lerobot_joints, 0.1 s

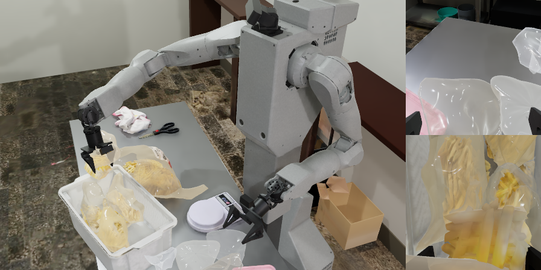R joints -56 -51 60 82 0 -25 79, 651 -265 250, 1 32 -95, 100 -3 0, 69. L joints -30 3 4 -126 3 27 1, 448 252 183, 93 1 -37, 1 -100 -1, 89. Torso joints -135. Base. Head -42 63. Camera 1208 1013 1315, -52 -64 -56, -77 63 0
{"right_j1.pos": -56.0, "right_j2.pos": -50.9, "right_j3.pos": 60.5, "right_j4.pos": 81.9, "right_j5.pos": -0.2, "right_j6.pos": -25.3, "right_j7.pos": 79.1, "right_grip.pos": 77, "left_j1.pos": -30.5, "left_j2.pos": 2.7, "left_j3.pos": 3.6, "left_j4.pos": -125.8, "left_j5.pos": 3.1, "left_j6.pos": 27.0, "left_j7.pos": 1.0, "left_grip.pos": 99, "t1.pos": -135.0, "forward.pos": 0.0, "left.pos": 0.0, "turn_left.pos": 0.0, "pan.pos": -41.9, "tilt.pos": 63.0}

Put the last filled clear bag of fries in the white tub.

{"right_j1.pos": -57.0, "right_j2.pos": -47.4, "right_j3.pos": 62.0, "right_j4.pos": 78.7, "right_j5.pos": 1.7, "right_j6.pos": -25.5, "right_j7.pos": 78.7, "right_grip.pos": 74, "left_j1.pos": -30.5, "left_j2.pos": 2.7, "left_j3.pos": 3.6, "left_j4.pos": -125.8, "left_j5.pos": 3.1, "left_j6.pos": 27.0, "left_j7.pos": 1.0, "left_grip.pos": 99, "t1.pos": -135.0, "forward.pos": -0.2, "left.pos": 0.0, "turn_left.pos": 0.0, "pan.pos": -41.8, "tilt.pos": 63.1}
